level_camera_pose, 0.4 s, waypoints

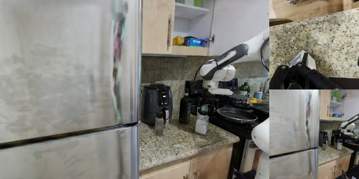R 471 325 806, -8 99 -8, -99 -9 -13, 88. Camera 525, 0 20 98, 100 -1 0
R618581451492599492401491487088

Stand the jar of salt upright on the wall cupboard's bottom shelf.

R618581452496600504400497493088
